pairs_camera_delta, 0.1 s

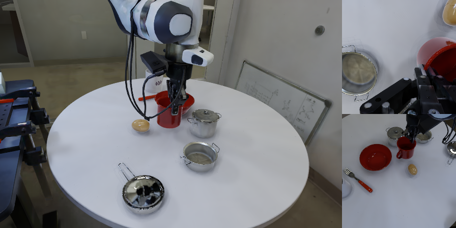R 11 -10 688, -10 86 49, -34 -50 80, 5. Camera 450, 6 -86 -51

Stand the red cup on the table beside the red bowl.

position x=+7 y=+22 z=+24 rotation rx=+0.9 ry=+0.4 rz=-1.8 grip=-4
